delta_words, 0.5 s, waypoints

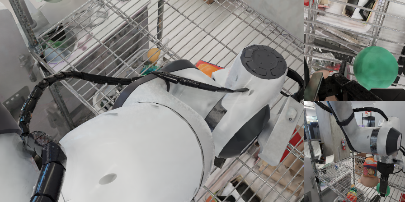R 168 809 310, 1 100 0, -51 1 -86, 88. Camera 837, 0 89 46, 100 0 0

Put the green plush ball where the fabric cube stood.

R left 1 up 2 near 1 tipaway 0 close 1
